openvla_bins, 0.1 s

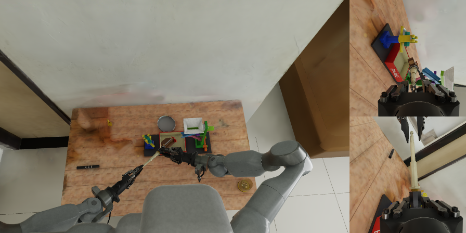R -70 184 1175, -92 -17 35, -6 -83 -56, 25. L -162 250 1085, 61 -48 63, 20 -67 -71, 30. Camera 1272, 0 -44 -90

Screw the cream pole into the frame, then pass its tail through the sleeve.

128 128 128 128 128 128 0 127 128 128 129 130 129 86
